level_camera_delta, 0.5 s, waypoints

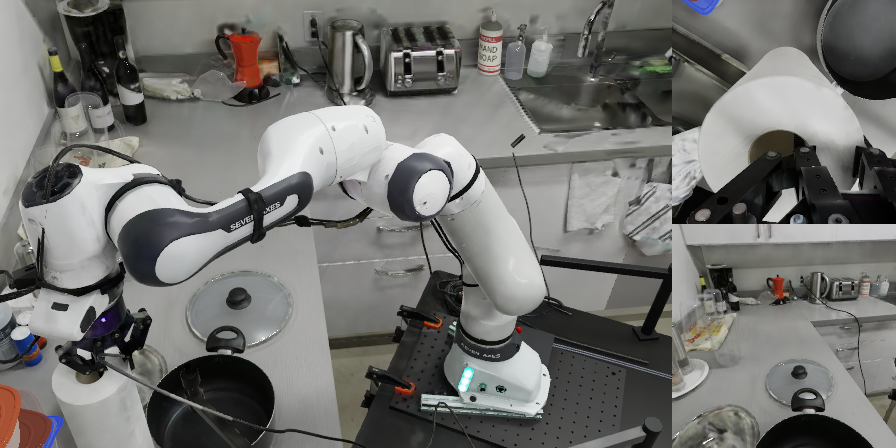R -318 775 596, 0 100 0, 82 0 57, 27. Camera 1165, 0 64 77, 100 0 0

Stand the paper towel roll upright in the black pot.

R591463612500535500473
